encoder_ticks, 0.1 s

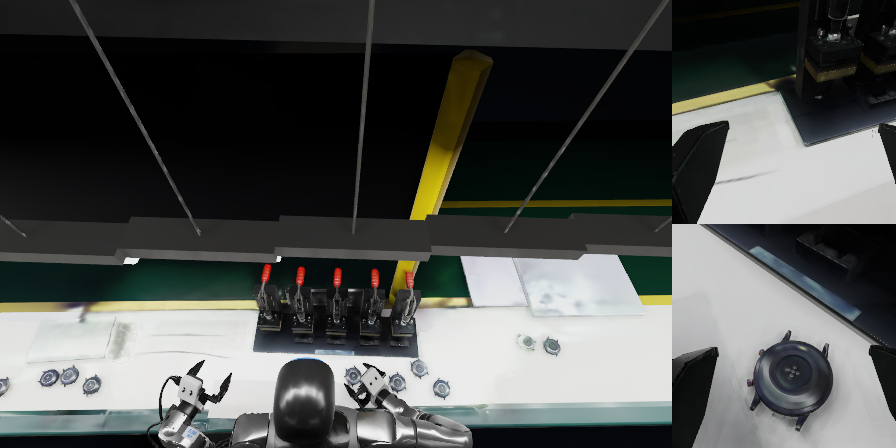R joints 2 -73 56 -23 36 -25 -9, 169 -111 45, 64 63 -44, 70 -72 -2, 77. L joints 11 20 78 -41 -16 49 -84, 159 273 171, 88 -38 -28, -39 -92 1, 82. Camera -84 -42 1213, 57 -1 -82, -1 -100 1
2072,1216,2683,1788,2456,1761,1941,77,2173,2275,2931,1579,1861,2607,1087,82

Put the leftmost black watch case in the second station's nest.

2042,1311,2698,1881,2428,1777,1949,76,2173,2275,2931,1579,1861,2607,1087,82
